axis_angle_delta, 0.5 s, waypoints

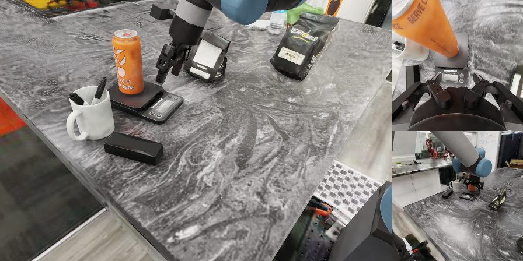R 612 -3 79, 22 25 -94, 24 -95 -20, 85. Camera 207 454 416, 42 -64 -65, -80 -59 6

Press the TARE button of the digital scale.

position: 0.0 0.0 -1.1; rotation: 0.47 -0.48 0.74 0.7; gripper: 4.5
